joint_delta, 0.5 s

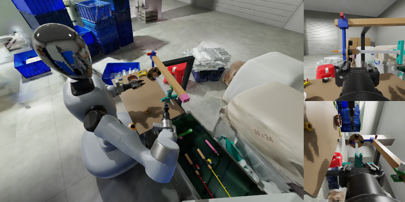R joints -127 -30 44 111 -17 9 56, 462 -109 607, 53 85 3, -1 -4 100, 28. L joints 100 -39 -14 -138 -26 -7 -37, 420 190 585, 99 -14 2, -14 -99 -1, 40. Camera 75 -585 1304, 32 57 -76, 87 -49 0

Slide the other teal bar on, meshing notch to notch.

R493489510506509489495472 L500500500500500500500501
